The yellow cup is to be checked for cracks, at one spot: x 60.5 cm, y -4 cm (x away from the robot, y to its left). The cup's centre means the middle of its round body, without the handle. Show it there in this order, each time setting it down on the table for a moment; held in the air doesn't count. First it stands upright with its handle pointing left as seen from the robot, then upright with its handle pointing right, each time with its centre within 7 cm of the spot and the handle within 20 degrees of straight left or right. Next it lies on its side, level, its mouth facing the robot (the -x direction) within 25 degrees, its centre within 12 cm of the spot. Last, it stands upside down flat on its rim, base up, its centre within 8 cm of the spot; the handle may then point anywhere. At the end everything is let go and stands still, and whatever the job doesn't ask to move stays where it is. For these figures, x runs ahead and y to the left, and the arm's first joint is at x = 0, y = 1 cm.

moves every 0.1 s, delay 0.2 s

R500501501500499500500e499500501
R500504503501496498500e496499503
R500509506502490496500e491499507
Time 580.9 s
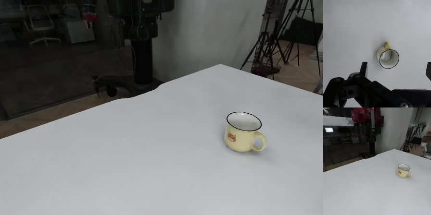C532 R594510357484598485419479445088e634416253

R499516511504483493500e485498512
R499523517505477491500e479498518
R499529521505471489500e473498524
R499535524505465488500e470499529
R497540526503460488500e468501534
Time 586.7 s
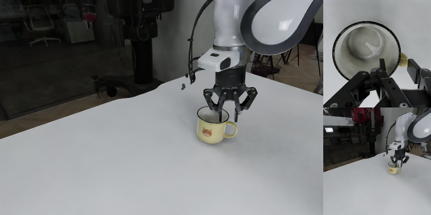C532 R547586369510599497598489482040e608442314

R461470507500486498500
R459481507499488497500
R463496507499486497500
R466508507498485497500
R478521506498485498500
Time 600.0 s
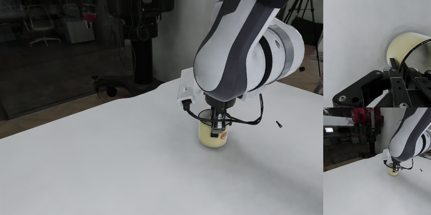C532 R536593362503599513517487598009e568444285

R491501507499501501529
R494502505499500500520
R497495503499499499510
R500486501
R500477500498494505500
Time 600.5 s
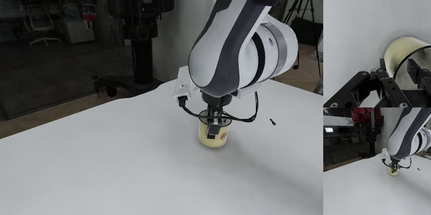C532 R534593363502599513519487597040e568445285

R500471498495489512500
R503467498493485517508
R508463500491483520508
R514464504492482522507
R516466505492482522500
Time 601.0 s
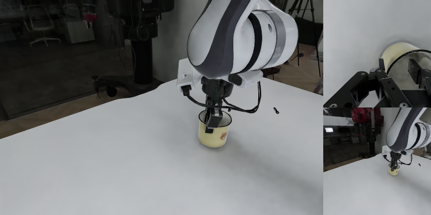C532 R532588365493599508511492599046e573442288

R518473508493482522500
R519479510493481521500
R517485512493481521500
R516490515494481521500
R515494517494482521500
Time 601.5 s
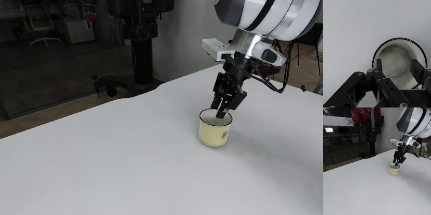C532 R539580370467594493491504599049e590436299

R514499518494482521500
R514504520494483521500
R514507521494483520500
R514510521493483520500
R513512521493483520500
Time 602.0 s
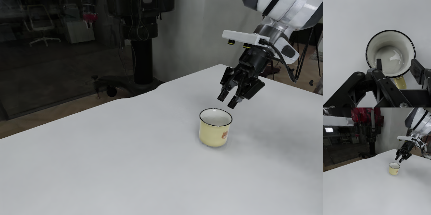C532 R546576376447581475467508594049e600440310

R509512516495487514500
R508516513496488512500
R506517509496488511500
R506516507496488511500
R506514506497491508500
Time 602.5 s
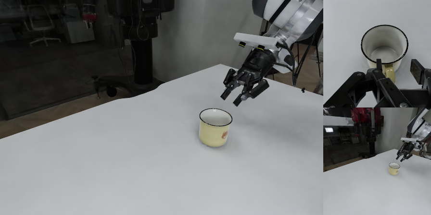C532 R550579382436565460451505587049e606453322

R507514505497492507500
R506513503498492506500
R505512501498492506500
R506512501497492506500
R506512501497492507500
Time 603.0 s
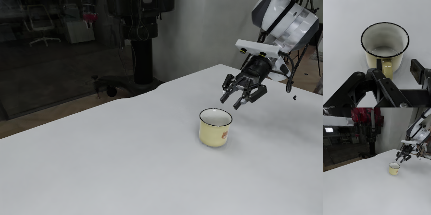C532 R550583384433556451443503582049e609463329

R506511502498493505500
R506509502499495503500
R506507501499496501500
R505504500
R505502499
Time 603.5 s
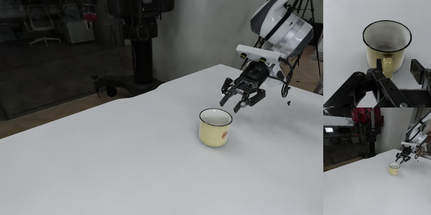C532 R551585385432550446438500578049e611471333

R505502498
R505502498
R505501498
R503501499
hold
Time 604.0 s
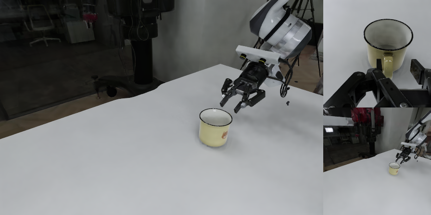C532 R551586385433550444436500577049e612473333

hold
hold
hold
hold
hold
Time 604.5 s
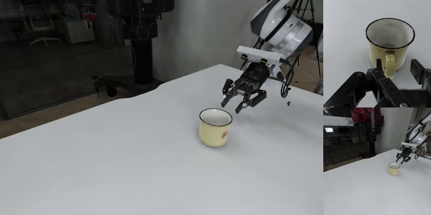C532 R552586384434549444435500576049e612473334

hold
hold
R497504495500502500500
R494508491500503500500
R491511487501504500500
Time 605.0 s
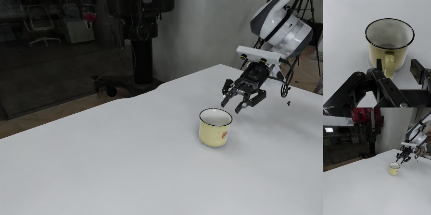C532 R552586384434549444436501577049e612473334

R489514485501505499500
R489512487502505500500
R491509490502504500500
R495504494503504500500
R497501498503503500500
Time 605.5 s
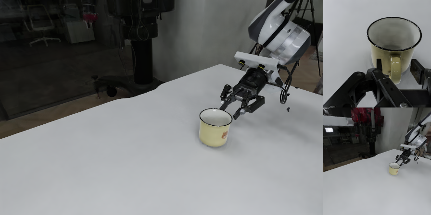C532 R550589381433549444437503578049e612473334

R498500499504503501460
R498499500504503501460
R498499499504503501460
R499499498503502500465
R500499496502501500475
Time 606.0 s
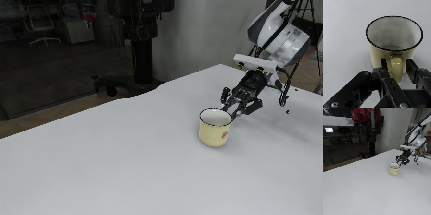C532 R549591380432549445439503579030e611473333

R500499497501500500483
R500489498500500500483
R500479499500500500483
R498467501503493497490
R495456504506487493490
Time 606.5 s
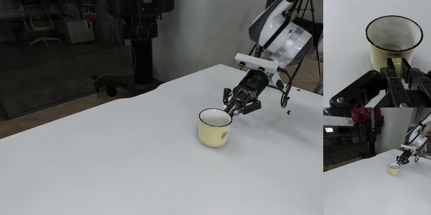C532 R549590379431550448440501580017e611470332

R494456503508481489490
R494459501509478487490
R494470500509478486490
R497480500509478486490
R499488500509479487490
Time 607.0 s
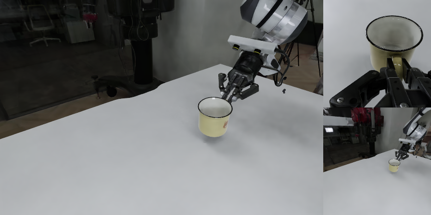C532 R545578380445562444427496568017e606461327

R501491501510480488490
R501492502511480488490
R501492503513480489490
R501492503515479491490
R501492501516479492490
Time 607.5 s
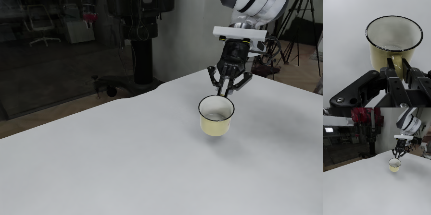C532 R543574378469576443411499546017e598456322

R503492498516479493490
R504492496516479493490
R506491494517479494490
R507491494517479495490
R508490493518479496490
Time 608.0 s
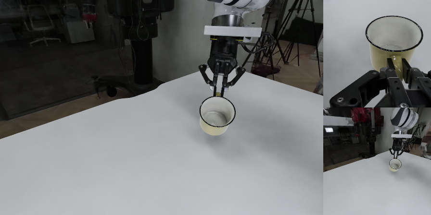C532 R540573377489589455402499522017e593450315

R509490492518479497490
R509490492518479498490
R510490491518479499490
R510490491519479500490
R511490491519480501490
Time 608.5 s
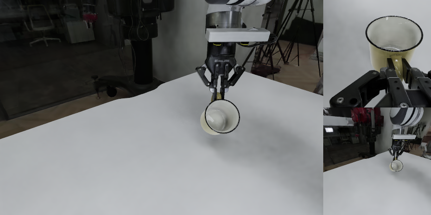C532 R539572374500597475400499496017e592440305

R511490491519480502490
R511489492519480503490
R511490493519480504490
R510490493519480505490
R510493494518480506490
